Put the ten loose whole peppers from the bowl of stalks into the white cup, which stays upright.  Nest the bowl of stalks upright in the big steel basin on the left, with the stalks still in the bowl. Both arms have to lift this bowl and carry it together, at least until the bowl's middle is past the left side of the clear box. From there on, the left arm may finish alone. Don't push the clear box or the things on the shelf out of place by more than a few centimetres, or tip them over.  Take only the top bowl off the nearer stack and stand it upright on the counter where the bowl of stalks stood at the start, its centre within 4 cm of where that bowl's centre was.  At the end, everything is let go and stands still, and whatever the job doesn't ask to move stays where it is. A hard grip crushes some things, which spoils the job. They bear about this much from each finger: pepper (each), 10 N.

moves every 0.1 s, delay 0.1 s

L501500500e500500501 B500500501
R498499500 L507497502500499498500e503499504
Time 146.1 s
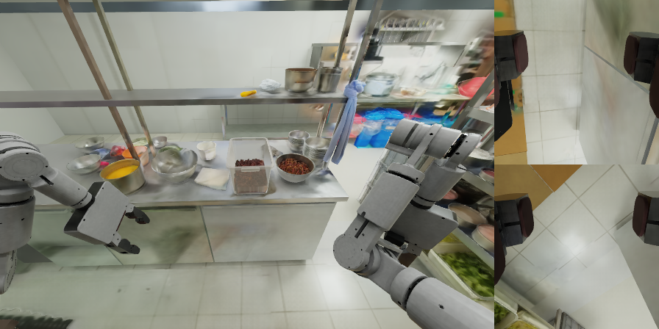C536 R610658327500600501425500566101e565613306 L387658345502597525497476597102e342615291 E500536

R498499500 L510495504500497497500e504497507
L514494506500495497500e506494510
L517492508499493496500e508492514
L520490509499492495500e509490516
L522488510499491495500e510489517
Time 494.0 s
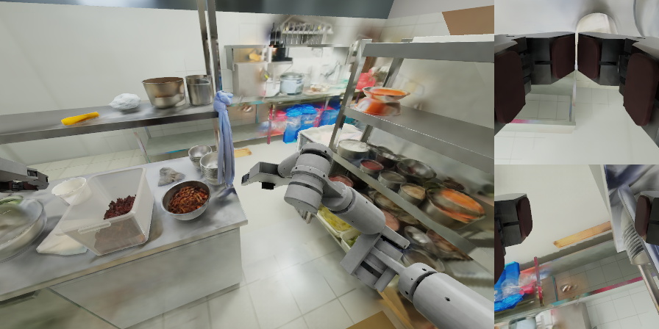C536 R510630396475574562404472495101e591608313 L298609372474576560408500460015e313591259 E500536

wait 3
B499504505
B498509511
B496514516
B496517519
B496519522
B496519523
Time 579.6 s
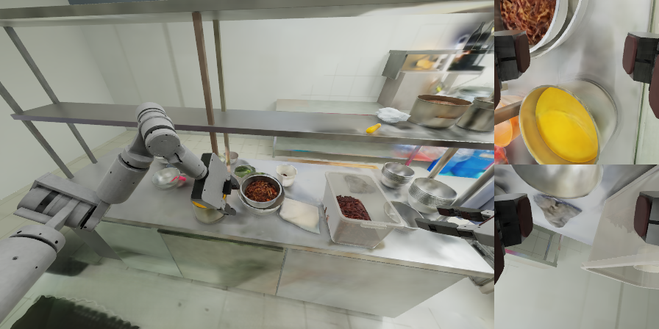C535 R684642361485566574408517466101e675613213 L483636380525585545485550415101e391592325 E500536

hold
hold
hold
hold
hold
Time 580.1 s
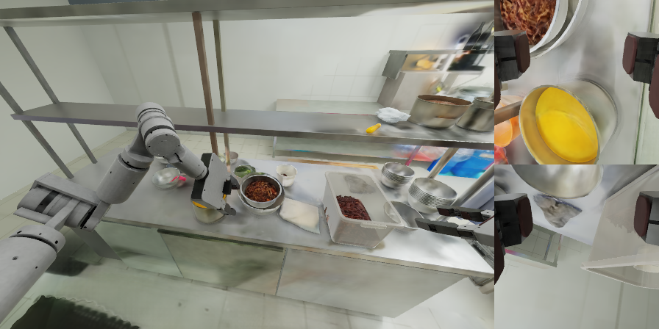C535 R684642361485566574408517466101e675613213 L483636380525585545485550415101e391592325 E500536

hold
hold
hold
hold
hold
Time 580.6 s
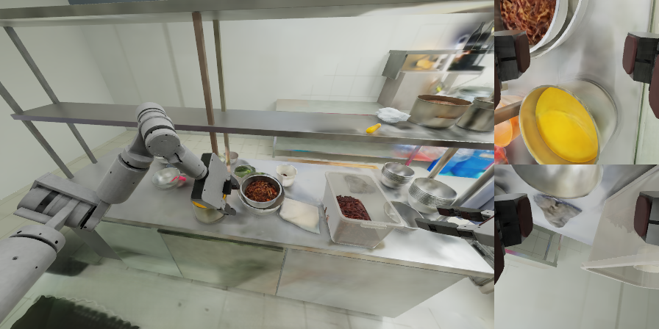C535 R684642361485566574408517466101e675613213 L483636380525585545485550415101e391592325 E500536

hold
hold
hold
hold
hold
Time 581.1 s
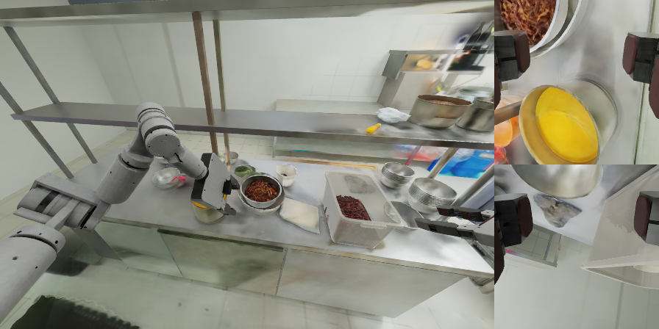C535 R684642361485566574408517466101e675613213 L483636380525585545485550415101e391592325 E500536

hold
hold
hold
hold
hold
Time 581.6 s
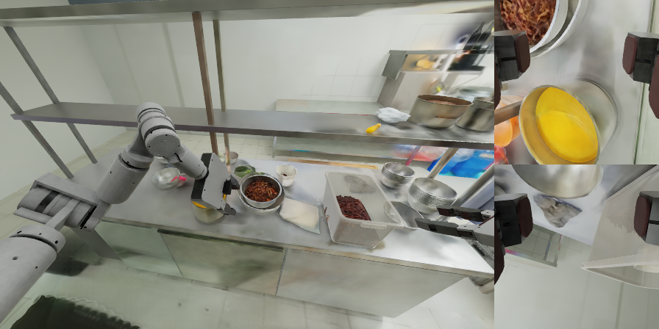C535 R684642361485566574408517466101e675613213 L483636380525585545485550415101e391592325 E500536

hold
hold
hold
hold
hold
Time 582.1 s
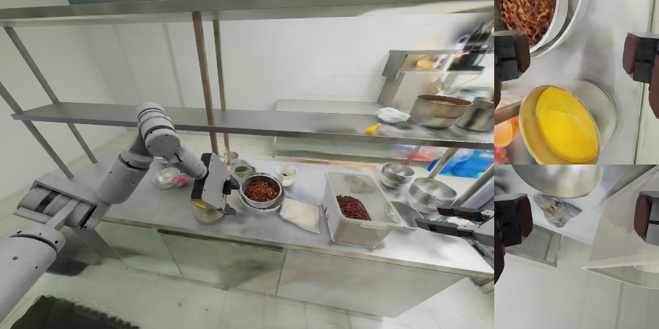C535 R684642361485566574408517466101e675613213 L483636380525585545485550415101e391592325 E500536

hold
hold
hold
hold
hold
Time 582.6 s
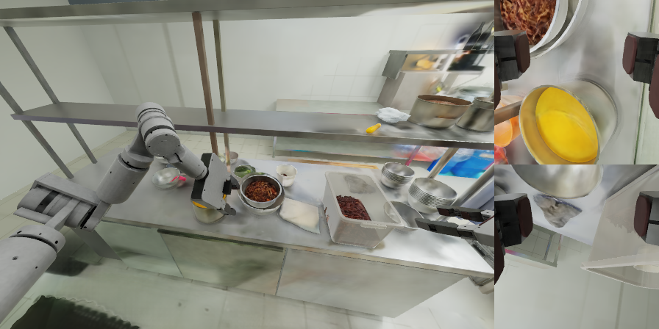C535 R684642361485566574408517466101e675613213 L483636380525585545485550415101e391592325 E500536

hold
hold
hold
hold
hold
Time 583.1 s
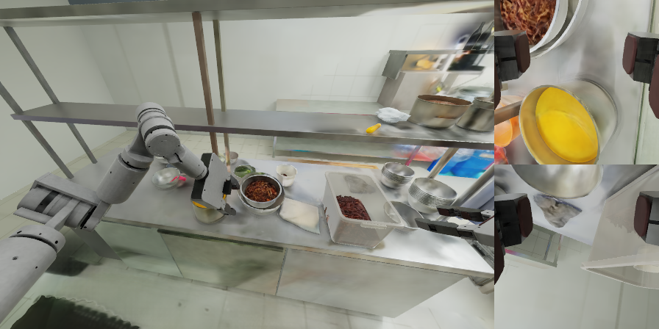C535 R684642361485566574408517466101e675613213 L483636380525585545485550415101e391592325 E500536

hold
hold
hold
hold
hold
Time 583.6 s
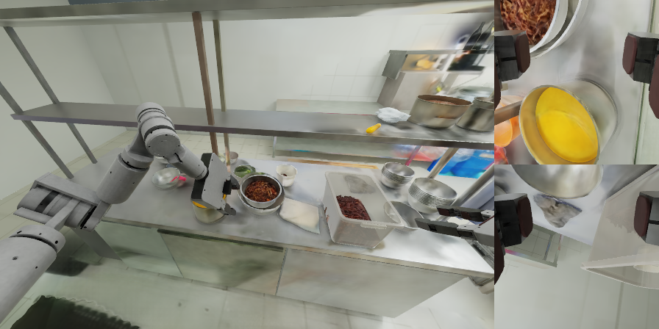C535 R684642361485566574408517466101e675613213 L483636380525585545485550415101e391592325 E500536

hold
hold
hold
hold
hold
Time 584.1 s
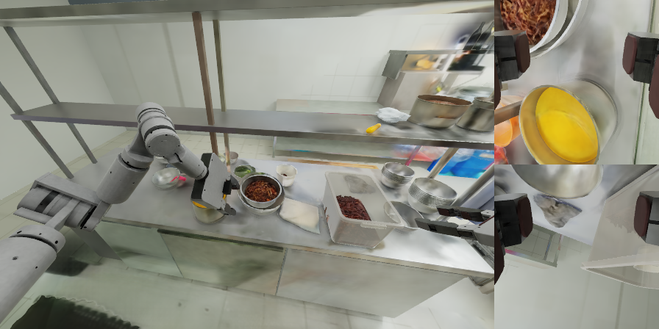C535 R684642361485566574408517466101e675613213 L483636380525585545485550415101e391592325 E500536

hold
hold
hold
hold
hold
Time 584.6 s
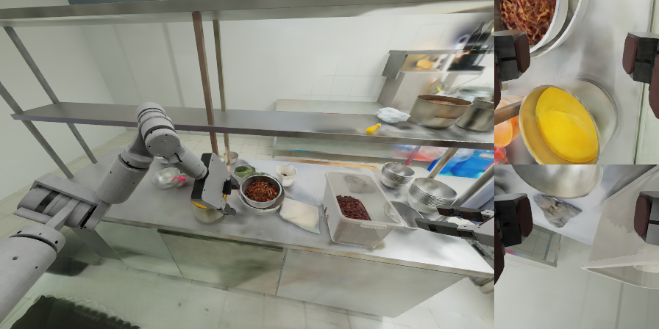C535 R684642361485566574408517466101e675613213 L483636380525585545485550415101e391592325 E500536

hold
hold
hold
hold
hold
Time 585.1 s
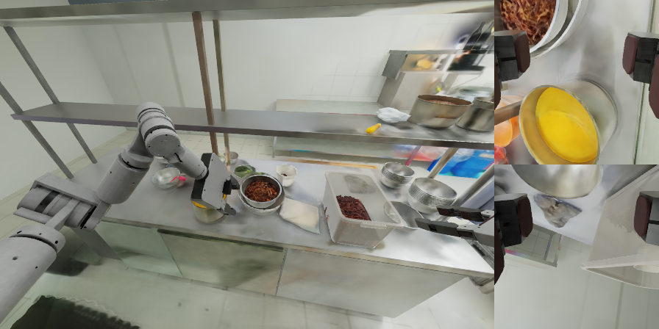C535 R684642361485566574408517466101e675613213 L483636380525585545485550415101e391592325 E500536

hold
hold
hold
hold
hold
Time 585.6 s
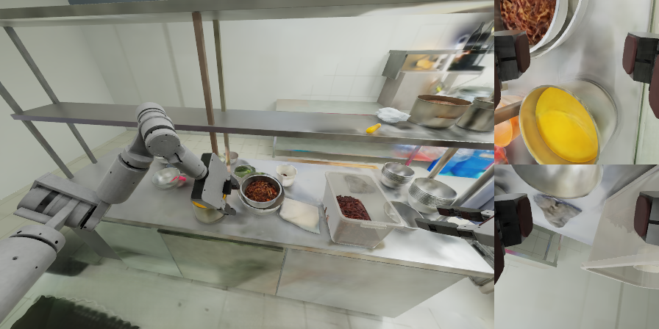C535 R684642361485566574408517466101e675613213 L483636380525585545485550415101e391592325 E500536

hold
hold
hold
hold
hold
